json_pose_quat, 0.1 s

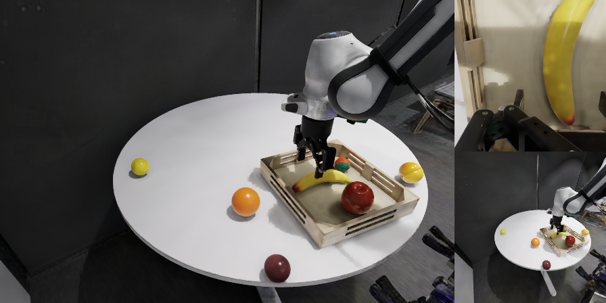R 570 27 67, 0 -1 -100, -97 26 0, 81. Camera 199 536 531, 69 -45 -56, -56 -82 -3
{"arm": {"position": [0.570, 0.027, 0.067], "rotation": [0.002, 0.609, -0.793, 0.002], "gripper": 0.081}}

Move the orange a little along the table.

{"arm": {"position": [0.571, 0.073, 0.089], "rotation": [-0.001, 0.629, -0.778, -0.003], "gripper": 0.088}}
